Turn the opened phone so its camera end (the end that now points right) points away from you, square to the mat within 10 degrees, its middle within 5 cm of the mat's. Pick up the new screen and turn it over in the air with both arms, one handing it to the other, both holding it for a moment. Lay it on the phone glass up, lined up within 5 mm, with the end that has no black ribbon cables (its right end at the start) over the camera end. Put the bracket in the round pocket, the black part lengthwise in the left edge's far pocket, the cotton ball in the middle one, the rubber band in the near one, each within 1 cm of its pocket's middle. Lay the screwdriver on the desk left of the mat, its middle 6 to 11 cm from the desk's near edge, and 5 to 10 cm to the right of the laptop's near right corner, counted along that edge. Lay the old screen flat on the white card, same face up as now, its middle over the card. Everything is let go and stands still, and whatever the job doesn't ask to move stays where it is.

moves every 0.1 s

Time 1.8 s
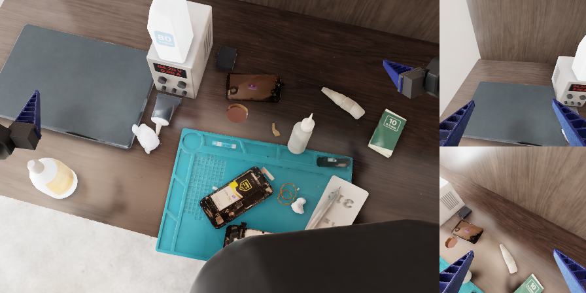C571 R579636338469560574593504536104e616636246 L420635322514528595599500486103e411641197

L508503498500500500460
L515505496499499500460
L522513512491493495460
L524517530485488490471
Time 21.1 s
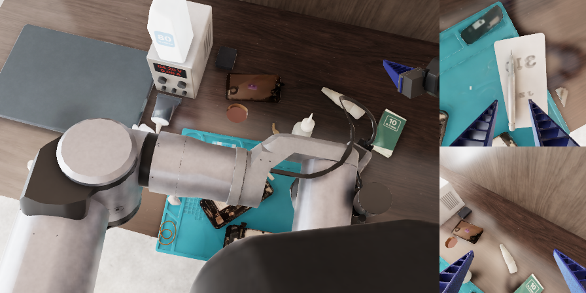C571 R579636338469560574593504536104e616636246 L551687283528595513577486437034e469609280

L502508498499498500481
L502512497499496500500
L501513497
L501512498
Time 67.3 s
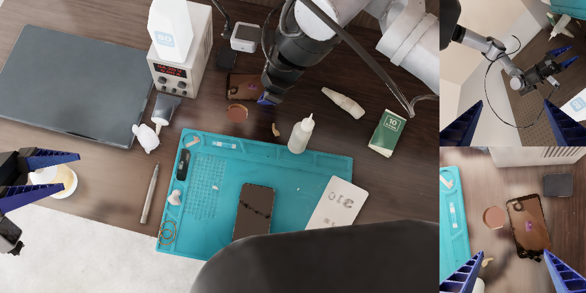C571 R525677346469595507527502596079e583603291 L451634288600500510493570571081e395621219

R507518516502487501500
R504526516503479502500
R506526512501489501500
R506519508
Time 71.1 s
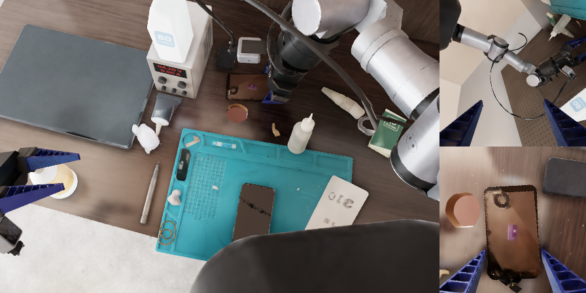C571 R527695353466594503510501599071e570610291 L451634288600500510493570571082e395621219

R500500501500500500492
R499500500500500500492
R499500499500500500492
R500500499500500500495
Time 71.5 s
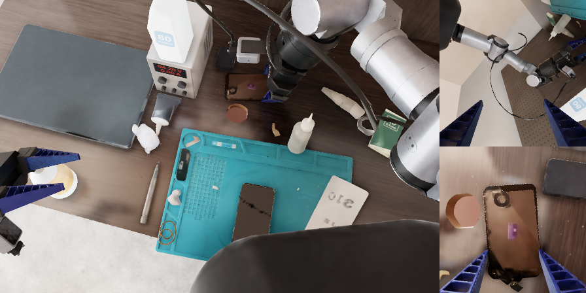C571 R527695353466594503510501600066e570610291 L451634288600500510493570571082e395621219

R501500500500500500495
R500500501500500500506
hold
hold
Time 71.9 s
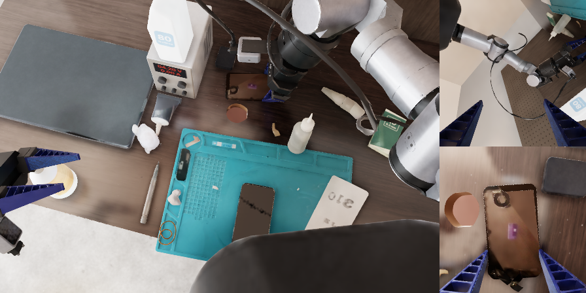C571 R527695353466594503510501599066e570610292 L451634288600500510493570571082e395621219

hold
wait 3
R500492498
R501484497
R502465495501511499500
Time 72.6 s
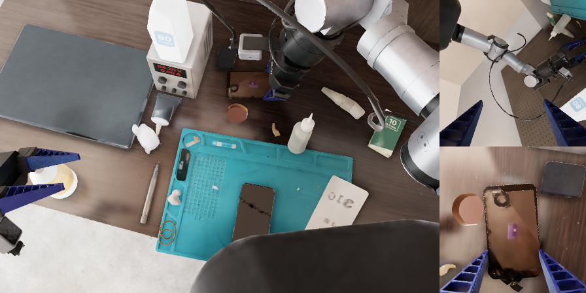C571 R527690352466594504515501599066e575608292 L451634288600500510493570571082e395621219

R502450493501522498500
R501440489502523498500
R500438487503523498500
R504442477503524498500
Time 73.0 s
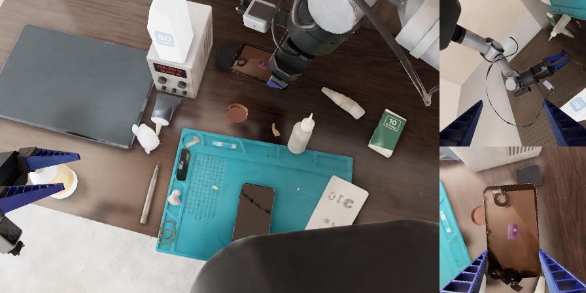C571 R530666347474595518552499585066e590598290 L451634288600500510493570571082e395621219

R508447467502525498500
R513464455502525497500e527487489
R515476448502525497500e525493487
R517489440501524498500
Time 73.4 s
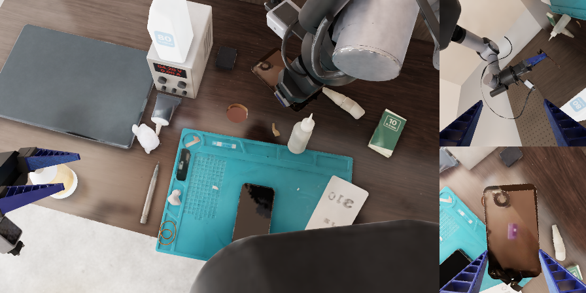C571 R536653328487595528583495556066e600591286 L451634288600500510493570571082e395621219

R518493441502524497500
R519497440502525497500
R518496441502526497500
R512501452502527497500
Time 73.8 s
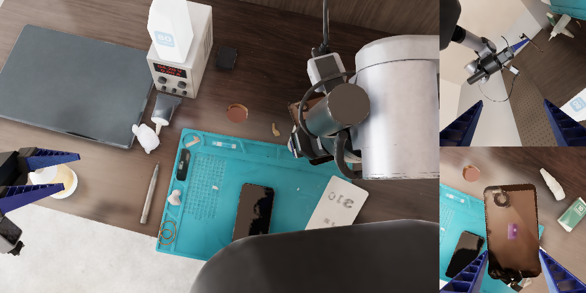C571 R545652304503595532598491516066e604588284 L451634288600500510493570571082e395621219

R505506463502527497500e482488510
R501527470501527497500e475498514
R499543476501527497500
R506553473500526497500
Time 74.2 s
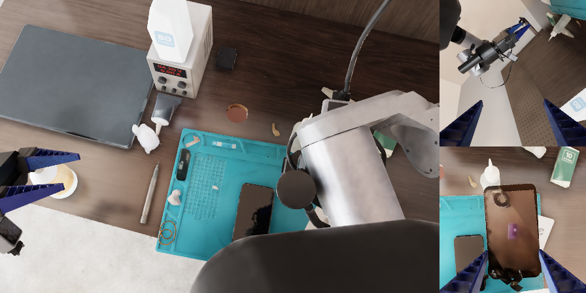C571 R545664292519594529596489473066e595591289 L451634288600500510493570571082e395621219

R512556472500524497500
R519549469499520497500e493520501
R522540466499516497500e498512499
R518531477500512497500
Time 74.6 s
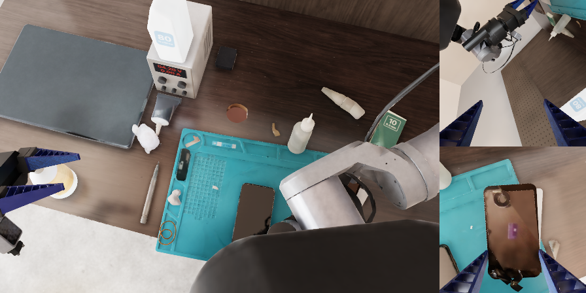C571 R552683281530593523583486447066e592601289 L451634288600500510493570571082e395621219

R511529482499509499500
R506521491499505500500
R503514495e493494504
R500507499e491489506
